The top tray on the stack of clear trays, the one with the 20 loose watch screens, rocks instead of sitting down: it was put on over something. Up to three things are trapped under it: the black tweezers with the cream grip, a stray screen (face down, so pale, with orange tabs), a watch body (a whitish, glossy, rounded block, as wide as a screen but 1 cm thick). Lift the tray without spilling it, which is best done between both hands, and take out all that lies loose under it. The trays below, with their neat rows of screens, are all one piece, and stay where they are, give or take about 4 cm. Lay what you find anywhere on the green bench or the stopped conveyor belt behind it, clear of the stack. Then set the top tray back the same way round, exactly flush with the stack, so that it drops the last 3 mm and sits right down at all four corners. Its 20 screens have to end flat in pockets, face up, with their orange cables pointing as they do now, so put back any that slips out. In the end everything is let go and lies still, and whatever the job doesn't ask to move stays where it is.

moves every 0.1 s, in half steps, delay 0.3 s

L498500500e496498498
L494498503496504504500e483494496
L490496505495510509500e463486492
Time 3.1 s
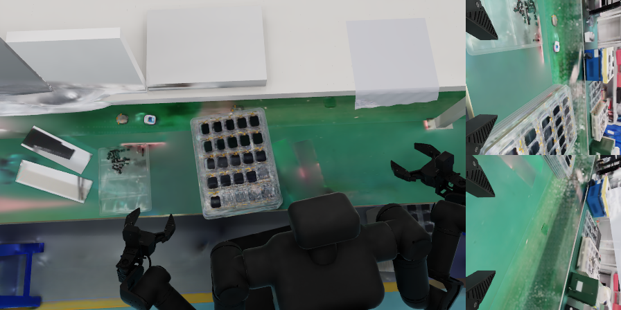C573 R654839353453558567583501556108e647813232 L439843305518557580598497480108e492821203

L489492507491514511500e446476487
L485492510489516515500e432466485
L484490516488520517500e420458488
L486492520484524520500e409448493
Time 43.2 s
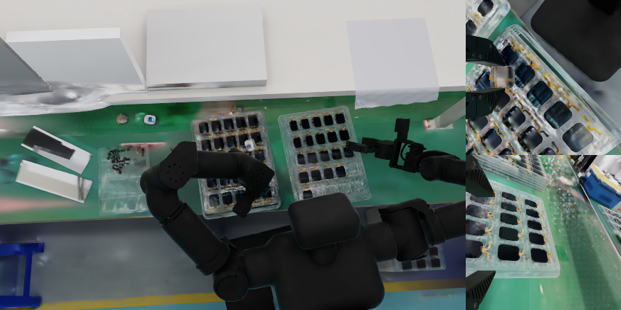C573 R616857369434562542575559530108e687747297 L527850326512598517418500557035e459734304

L301510564507420505490e421504414
L281516540504412504490e417514400
L278526508504410500490e423526391
L295538477502414496490e433538390
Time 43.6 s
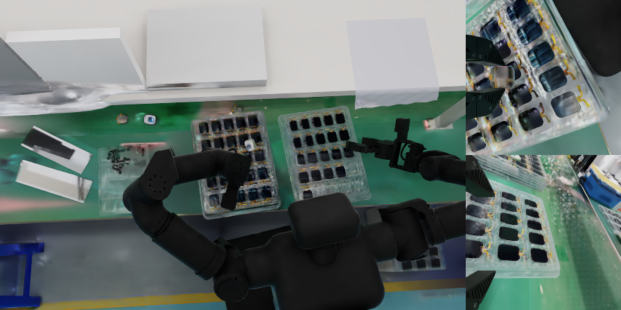C573 R616857369434562542575559530108e687747297 L497851339500597524401496516035e447735292

L326548449497422494490e446546399
L367552439495436494490e461546415
L410548443495452494490e475540436
L450532463498472496490e486524463
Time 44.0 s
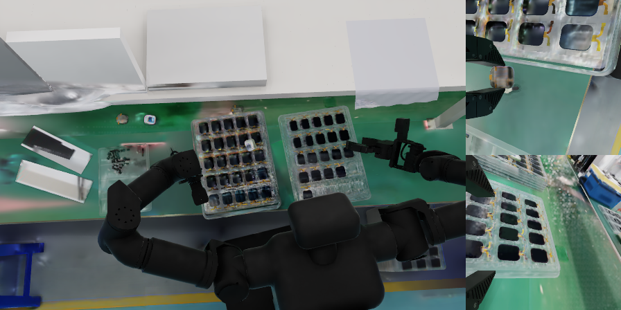C573 R616857369434562542575559530108e687747297 L460857338489597522407498462035e434740274

L480512486500490498490e494508484
L494502499
hold
hold
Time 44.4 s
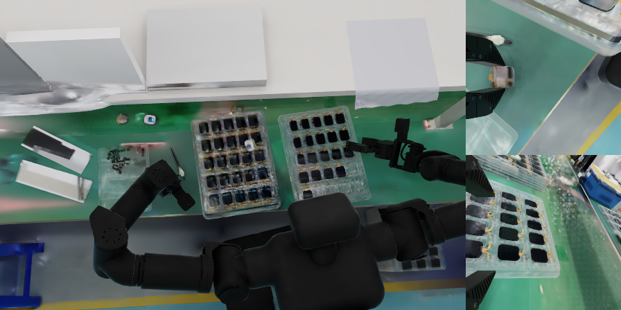C573 R616857369434562542575559530108e687747297 L444864328487598516422500437035e429747262

hold
L498514498
L498524498
L500530498
L500528500
L500520498
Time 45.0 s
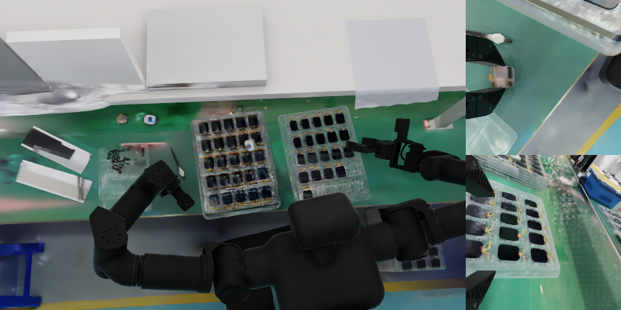C573 R616857369434562542575559530108e687747297 L444867328487598517423501437035e429748263

L498508500498500500514
L498500502500500500512
L498500502500500502509
hold
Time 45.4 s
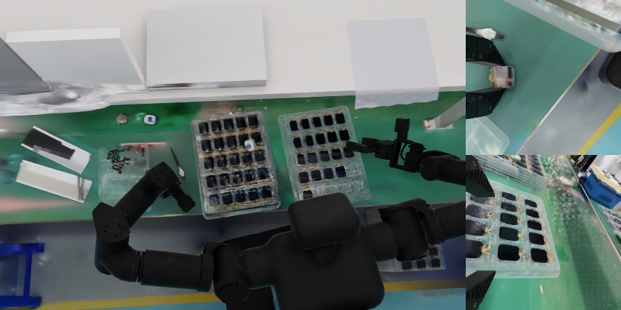C573 R616857369434562542575559530108e687747297 L444871328487598516423500437037e429749265

hold
hold
hold
L500488500500500500516
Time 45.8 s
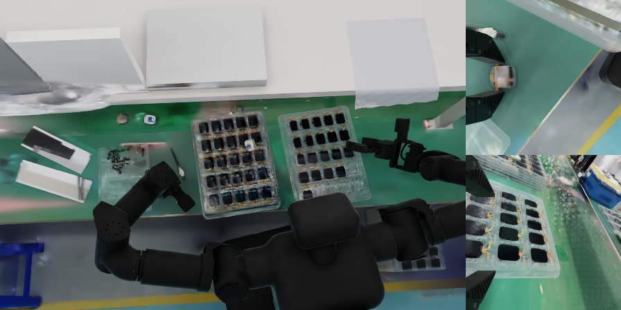C573 R616857369434562542575559530108e687747297 L444871328487598516423500436045e429749265

L500476500500500500516
L500470502502500500512
L500470500500500500505
L500470500
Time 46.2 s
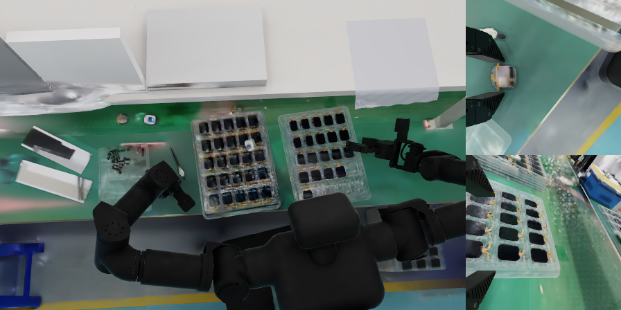C573 R616857369434562542575559530108e687747297 L444868328487598516423500437057e429748264

L500470502
L500472502
L500472502
L500480502
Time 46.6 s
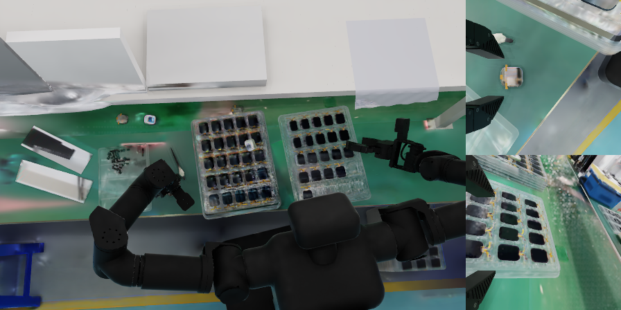C573 R616857369434562542575559530108e687747297 L444862328486598516422499437061e429746261

L500492500
hold
hold
hold
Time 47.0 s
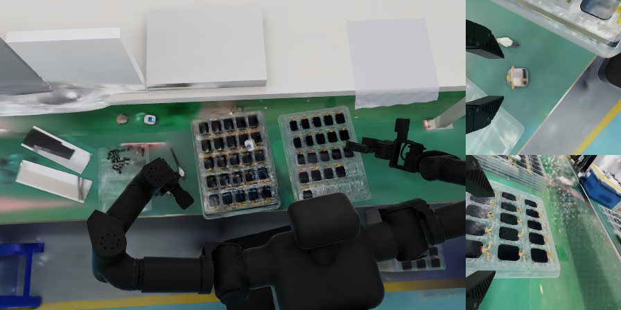C573 R616857369434562542575559530108e687747297 L444858329486598516422499437061e429745259

hold
L497496508502500502500e500498504
L493482531503502510500e508484523
L492464563506506519500e520466554
L511454593508510523500e532456581
L548454614510516523500e547460606
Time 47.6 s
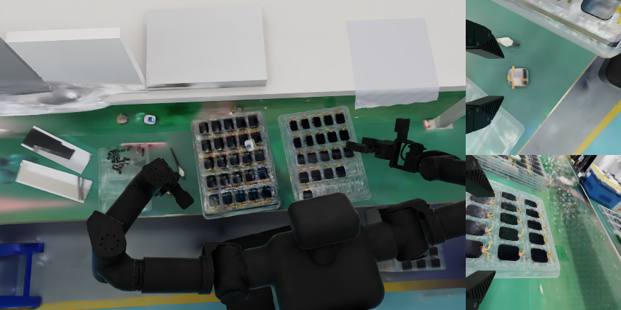C573 R616857369434562542575559530108e687747297 L443857331484597517422498437061e431743263

L597464629512522519500e563470622
L653482625511526513500e578490633
L704500604511530505500e588510632
L739518572508530495500e595528621
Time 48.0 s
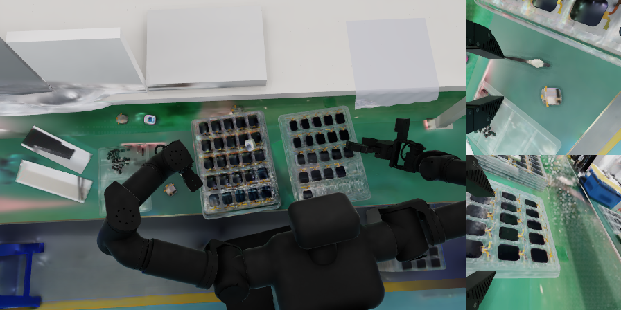C573 R616857369434562542575559530108e687747297 L452847353470592526418489444061e440737281

L747526537505528487500e595540603
L728526509502524484500e585544582
L682520492498516484500e568540557
L613512489497510488500e541526532
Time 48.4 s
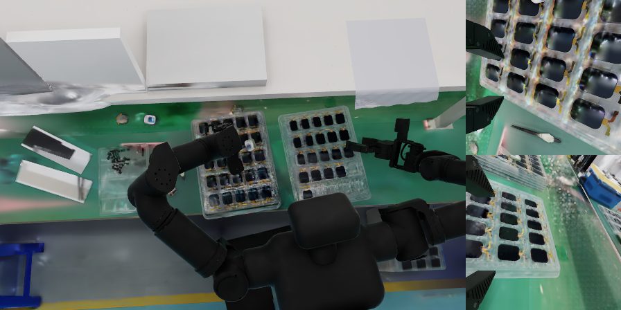C573 R616857369434562542575559530108e687747297 L496849370477590538408493461061e456739304

L544504496e515512513
L508500501
hold
hold
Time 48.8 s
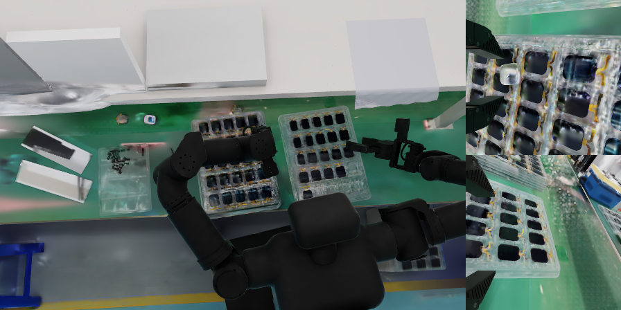C573 R616857369434562542575559530108e687747297 L521852368488592538405500469061e467745314

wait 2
L502512500500504500496
L504522500500506500500
L502526496500508502500
L502522496500508502500
L500520496500506500500
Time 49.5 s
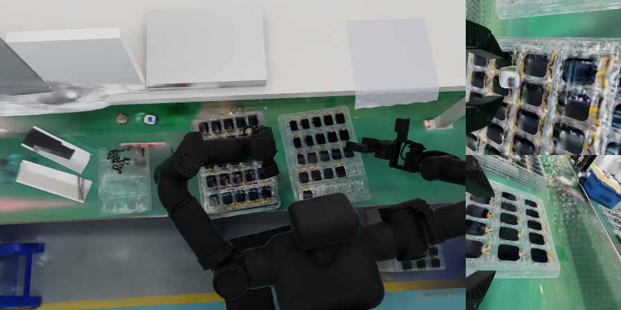C573 R616857369434562542575559530108e687747297 L522853369489591539404500471059e467746314

L500510498
L498504498
L500502500500500500469
L500502500500500500469
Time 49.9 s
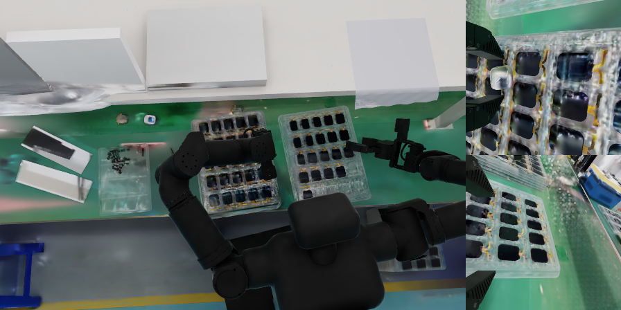C573 R616857369434562542575559530108e687747297 L522857368490591540403500475058e468747315

L500500500500500500477
L498500500500500500489
L498500500500500500489
L500500500500500500489
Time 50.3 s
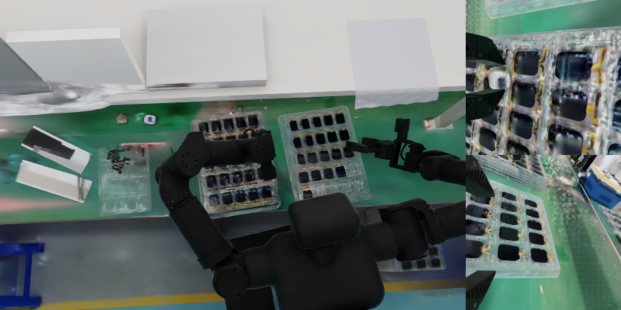C573 R616857369434562542575559530108e687747297 L522857368490591540403500475039e468747315

L500488500
L500476500
L500468502
L500466502
L500468502
L502476502
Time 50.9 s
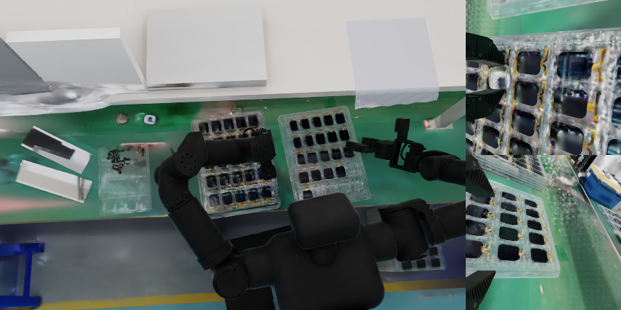C573 R616857369434562542575559530108e687747297 L522854368490591539403500475039e467745314

L502486502
L502494500
hold
hold
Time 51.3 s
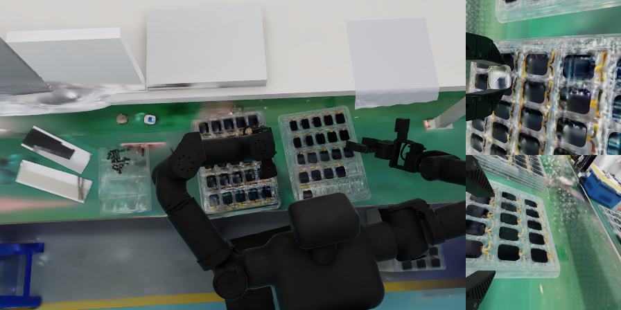C573 R616857369434562542575559530108e687747297 L522849368490591540403500475039e466743313

L478500504500490500490e493498495
L415504515498462498490e472494481
L329512519498428496490e444492461
L260516508502402498490e426492443
L224522472502388500490e419496430
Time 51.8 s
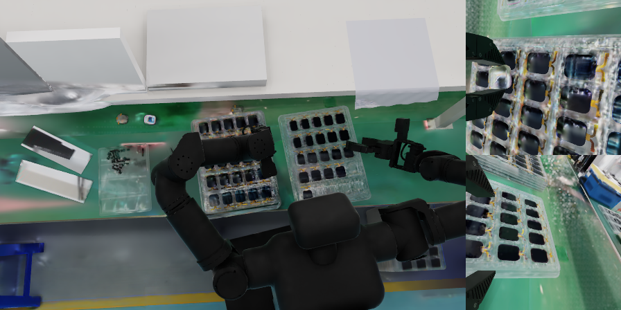C573 R616857369434562542575559530108e687747297 L518850369488592538405501468039e464743311

L223526430500388502490e422500425
L253526400498398504490e434506428
L310522395497418506490e450508439
L390512425496450504490e470506463
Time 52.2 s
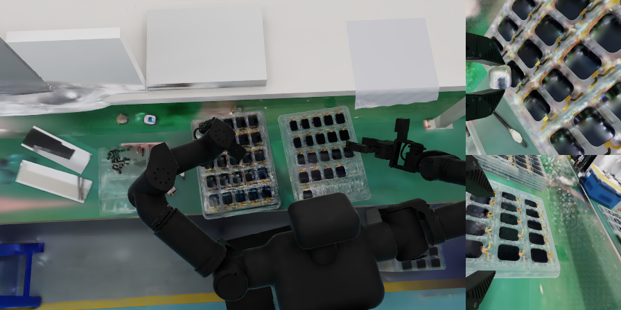C573 R616857369434562542575559530108e687747297 L462854363466592518459502409039e449742299

L461504470498480502490e490502485
L492498499
hold
hold
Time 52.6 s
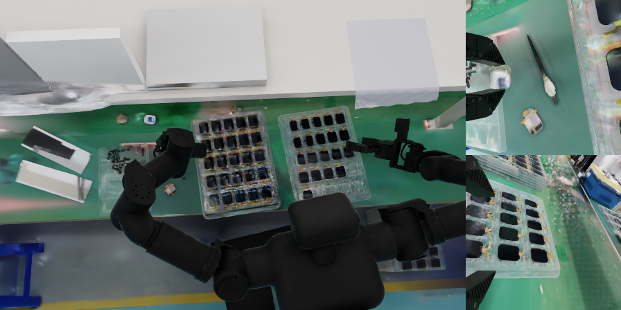C573 R616857369434562542575559530108e687747297 L436858348459591500499500400039e441743290

hold
L502512500
L500524500
L500530498
L500530500
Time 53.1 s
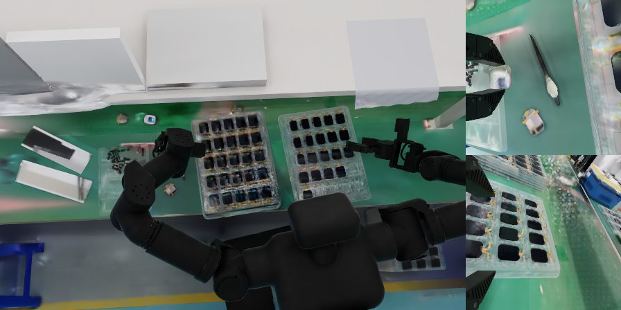C573 R616857369434562542575559530108e687747297 L436858348459591500499500400039e441744290

L502530500
L500530500
L500528500
L500528500
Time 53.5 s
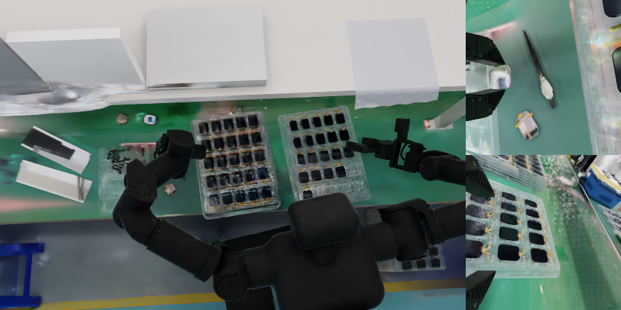C573 R616857369434562542575559530108e687747297 L436864348459591500499500400039e442747292

L502518500
L502506500500500500514
L500500504502502500512
L500500502502502500509
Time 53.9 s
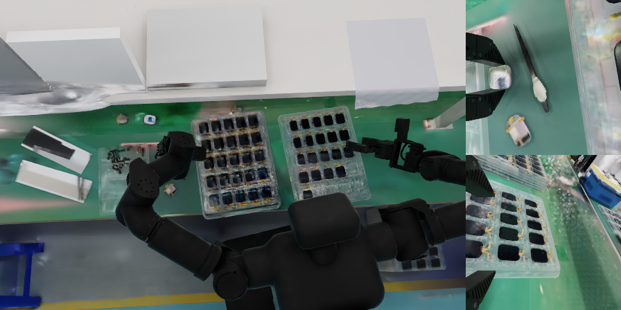C573 R616857369434562542575559530108e687747297 L436870348459591500499499400039e442750294

hold
hold
hold
hold
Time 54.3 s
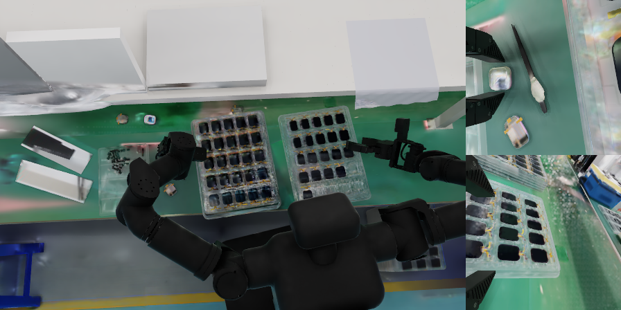C573 R616857369434562542575559530108e687747297 L436870348459591501499500400049e442750294

L500488500500500500513
L500476500500500500513
L500470502500500500510
L500470500
L500470502
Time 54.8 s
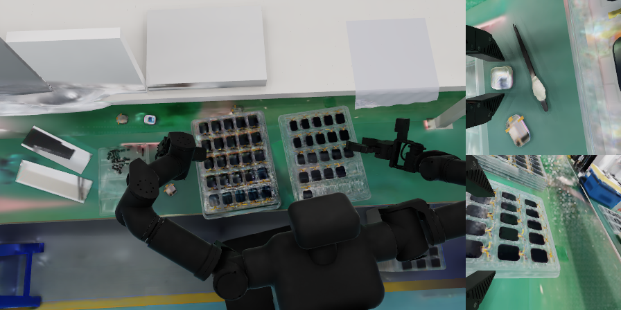C573 R616857369434562542575559530108e687747297 L436867348459591501499500400058e442749293

L500470502
L500470500
L500470500
L500482500
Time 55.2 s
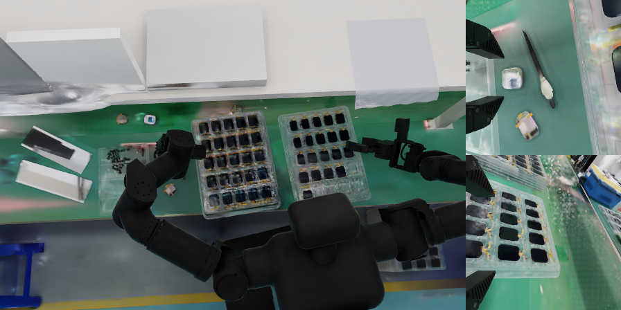C573 R616857369434562542575559530108e687747297 L436861348459591501499500400061e441745291

L500482500500500500540
L502476498500500500540
L502470502500500500537
L500472500500500500520
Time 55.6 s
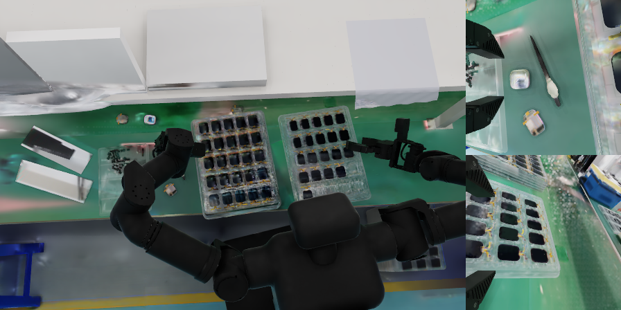C573 R616857369434562542575559530108e687747297 L436857348459591500499500400069e441742289

L500484500500500500508
L500496500
hold
hold
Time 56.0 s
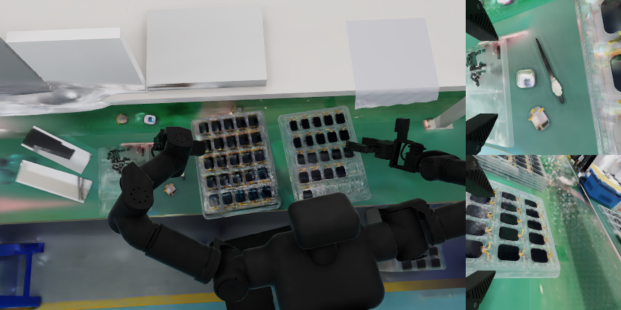C573 R616857369434562542575559530108e687747297 L436851348459591501499500400108e441740287

hold
L506502503500500498500e502500502
L525504513504500496500e507500509
L553508529507502491500e514498521
L584512538509504485500e523498532
L607514543510502481500e530500541
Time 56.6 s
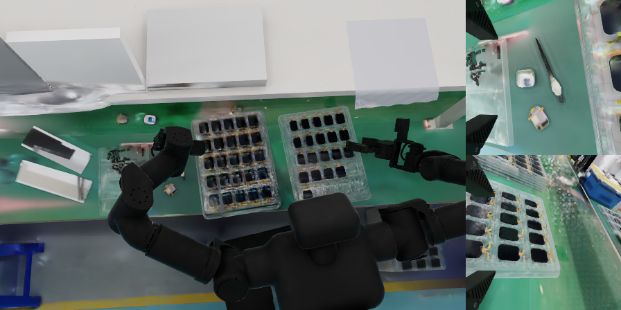C573 R616857369434562542575559530108e687747297 L438852349461592501500501400108e442740289

L629516547510502479500e537504549
L651518545510502477500e542510554
L670520535509502473500e548514555
L683520524507502471500e552516555
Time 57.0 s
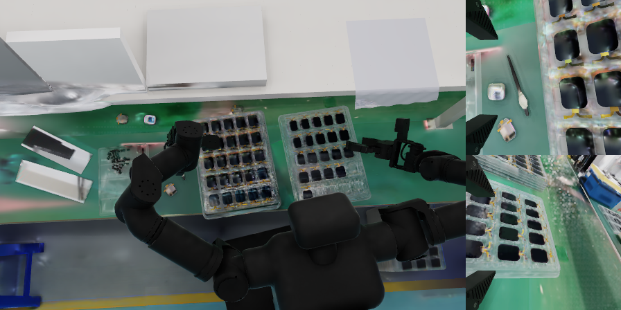C573 R616857369434562542575559530108e687747297 L459855357473596508500508400108e447740296

L692518509503500472500e558520556
L696516492501498472500e560524554
L695512476499498474500e561526548
L685506461495498474500e559528542
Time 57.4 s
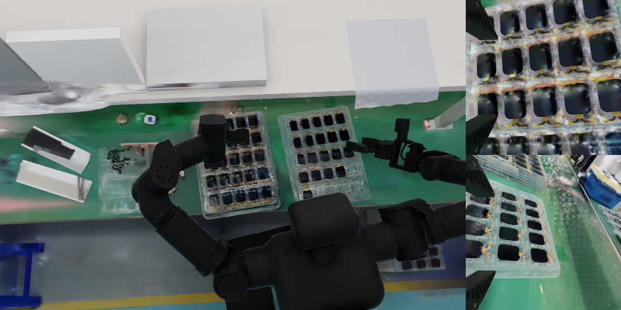C573 R616857369434562542575559530108e687747297 L496859362494599513503513401108e457743307

L672500450494498477500e556528537
L651496446492498481500e551526531
L633494444492500483500e547524525
L605492449493500487500e538520518
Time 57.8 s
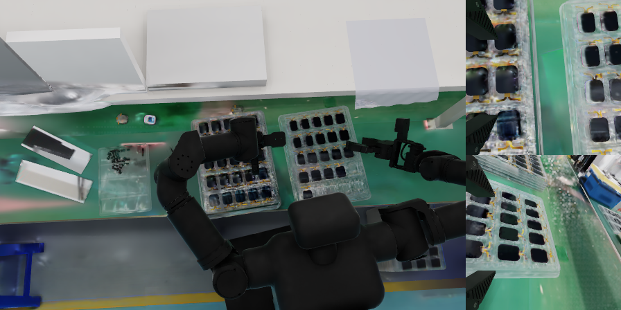C573 R616857369434562542575559530108e687747297 L534861355511599510508509401108e469747315

L574492458493500491500e527514513
L546494477495500494500e517508506
L517498492e506504503
L506500499
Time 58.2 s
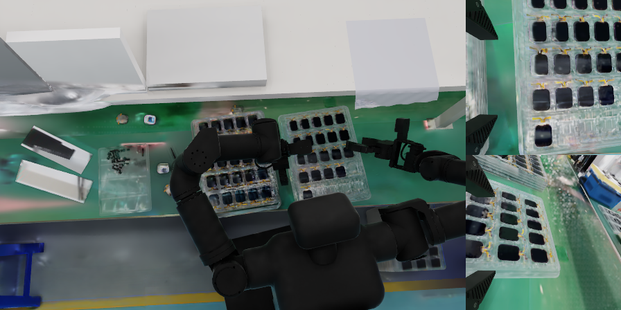C573 R616857369434562542575559530108e687747297 L557859344521598505510503400108e477751320

hold
hold
hold
hold
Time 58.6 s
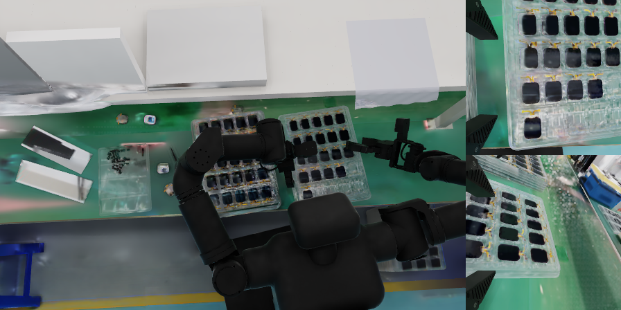C573 R616857369434562542575559530108e688747297 L559859343522597504510502400108e478753320

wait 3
R500504500 L500512500
R500508500 L500524500
R500512498 L498530498
R500514498 L498530498
R502514498 L498530498e498534502
R502514498 L498532498e498538502
R500510498 L500520498
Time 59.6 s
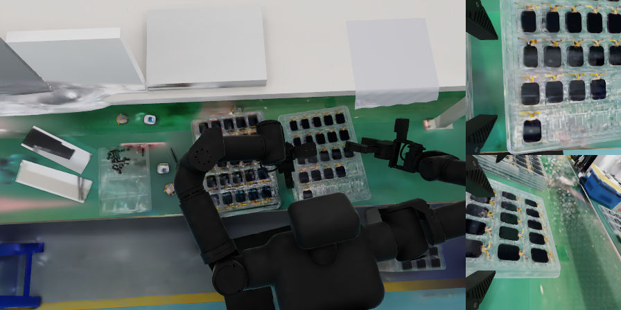C573 R616859369434562542575559530108e688748297 L559864343522597504510502400108e479756321

R500510498502500500500 L498518500
R500512500 L498524502500498502500
R502514498 L496532498
R502514498 L498532498e502534500
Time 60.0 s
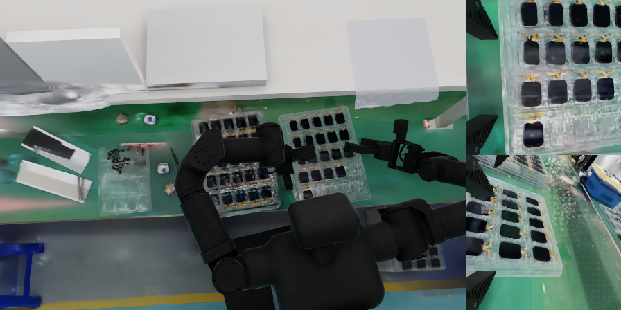C573 R616860370434562543575559530108e688750297 L559868343522597504509502400108e479760321

R500514498 L498532500e500538498
R500514496 L502530496
R500510498 L498518498
R498508498 L500508500
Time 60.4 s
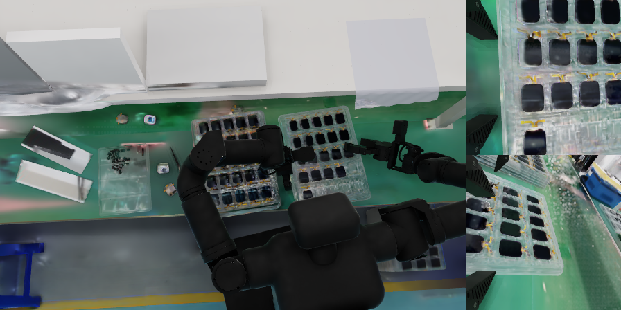C573 R616862370434562543575559531108e688752297 L559875343521598504510502401108e480765321

R494506497
R490504497
R488502497 L502502500e498518498
R483500496 L506500501e502522498
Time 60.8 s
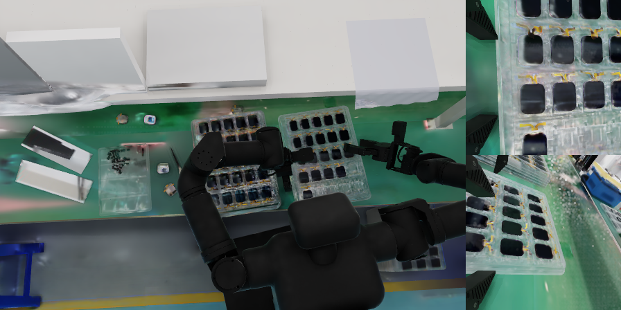C573 R616864369434562543575558531108e688753298 L559877343521598504510502401108e480768321

R484498498 L512498499
R481498492 L514498503
R477498488 L522498504
R477486488 L518486502
